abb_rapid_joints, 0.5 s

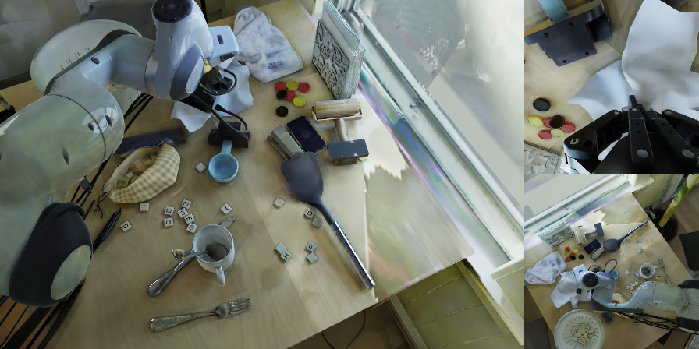R joints 16 70 3 -49 -4 135 6, 818 271 79, 26 10 -96, -26 97 3, 1. Camera 393 -240 897, 35 29 -89, 65 -76 1
MoveAbsJ [16.4,69.7,3.1,-48.9,-4.4,134.6,5.9], vmax, fine, tool0;
g_MoveTo 1.2;

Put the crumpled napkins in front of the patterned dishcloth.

MoveAbsJ [16.8,70.3,2.7,-48.3,-5.6,134.4,7.1], vmax, fine, tool0;
g_MoveTo 0.3;
